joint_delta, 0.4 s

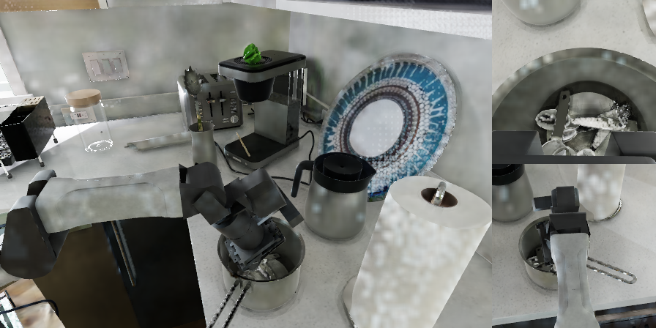R joints -5 153 151 -60 -15 -8, 579 -16 47, 48 21 -85, 15 -98 -16, 20. Camera 461 -413 540, 24 82 -52, 96 -29 -2

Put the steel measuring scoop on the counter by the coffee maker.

R498509496490492506499
